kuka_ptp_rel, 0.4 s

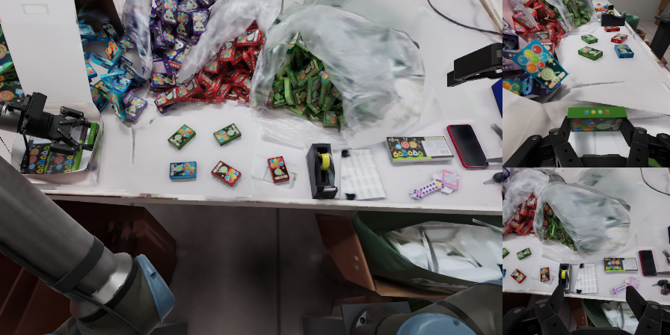R joints -73 -55 -110 -79 83 15, 378 -368 432, 47 -1 -88, -1 -100 1, 88. L joints -46 -130 -91 -91 52 147, 566 440 26, 3 -82 -57, -100 -3 -1, 74. Camera 75 5 747, 46 -4 -89, -5 -100 2

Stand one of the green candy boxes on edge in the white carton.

L: PTP_REL {A1 -0.02, A2 0.00, A3 -0.07, A4 0.07, A5 -0.02, A6 -0.02}
L: GRIP(78.7)
